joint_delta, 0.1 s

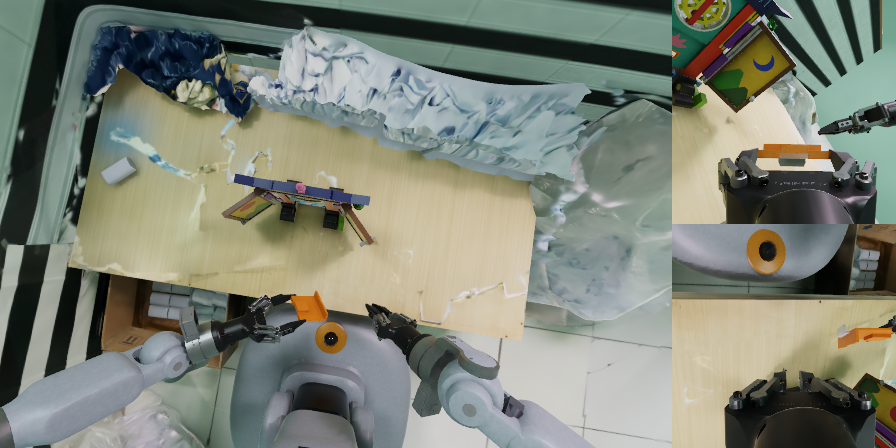R joints -124 -24 82 133 -18 19 -39, 347 -79 195, 23 47 -85, -6 88 47, 15. L joints 112 21 -21 -128 -115 -22 33, 316 87 184, 43 -87 -24, -47 -44 76, 84. Camera 473 15 987, 6 2 -100, 15 -99 -1

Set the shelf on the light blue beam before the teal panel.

R500500500500500500500501 L479497521498500504504459
